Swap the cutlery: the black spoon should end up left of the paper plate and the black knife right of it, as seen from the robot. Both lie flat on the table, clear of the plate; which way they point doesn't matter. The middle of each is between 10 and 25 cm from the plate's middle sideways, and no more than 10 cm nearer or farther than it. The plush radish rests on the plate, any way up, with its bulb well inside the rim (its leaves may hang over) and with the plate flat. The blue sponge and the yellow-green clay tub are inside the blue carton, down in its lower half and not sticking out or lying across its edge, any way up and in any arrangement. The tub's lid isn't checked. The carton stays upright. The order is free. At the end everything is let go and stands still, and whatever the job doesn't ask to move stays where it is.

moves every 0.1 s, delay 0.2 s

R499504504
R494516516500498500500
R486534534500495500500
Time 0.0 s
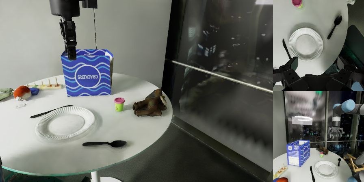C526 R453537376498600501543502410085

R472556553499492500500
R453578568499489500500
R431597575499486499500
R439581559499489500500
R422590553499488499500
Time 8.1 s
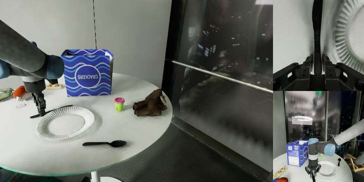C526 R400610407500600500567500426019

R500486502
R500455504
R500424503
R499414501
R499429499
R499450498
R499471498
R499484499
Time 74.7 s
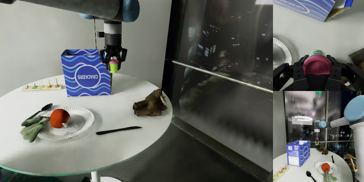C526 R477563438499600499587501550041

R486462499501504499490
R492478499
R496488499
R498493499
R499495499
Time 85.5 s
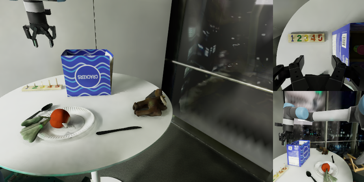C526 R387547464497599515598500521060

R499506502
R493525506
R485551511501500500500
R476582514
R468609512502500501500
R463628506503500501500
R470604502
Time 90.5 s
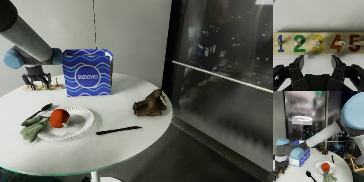C526 R369609466496598520598500521060

R498503503
R497503503
R497503503
R498503502
R498503501
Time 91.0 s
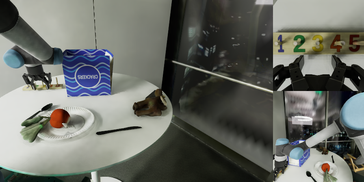C526 R369609467496598520598500521060

R498503500
R498503499
R498504499
R498503499
R499503499
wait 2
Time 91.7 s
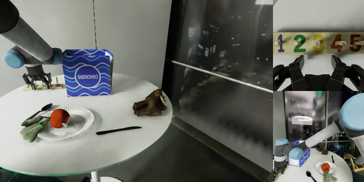C526 R369610468496598520598500521060

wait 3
R503478490
R507438468
R510419456
R509427460
R507447470
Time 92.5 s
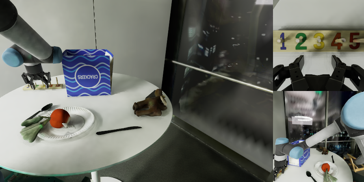C526 R369606465496598520598500521060

R505469482
R503483491
R502492496
R501498500
R500502503
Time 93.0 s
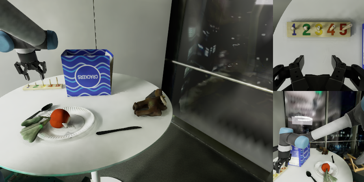C526 R371590456496598520598500521060

R500505504
R499505504
R499505504
R499504503
R499503502
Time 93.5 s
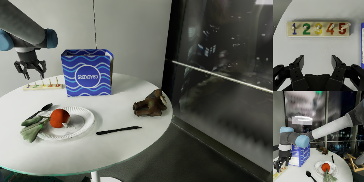C526 R371589456496598520598500521060

hold
hold
hold
hold
hold
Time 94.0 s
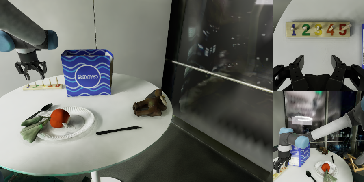C526 R371590457496598520598500521060

hold
hold
hold
hold
hold
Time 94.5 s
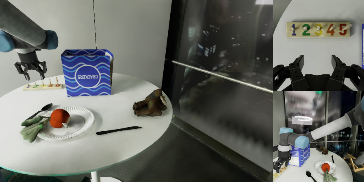C526 R371590457496598520598500521060

hold
hold
hold
hold
hold
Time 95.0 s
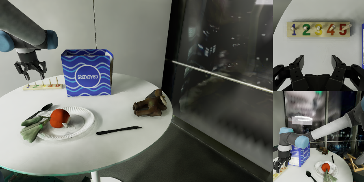C526 R371590457496598520598500521060

done
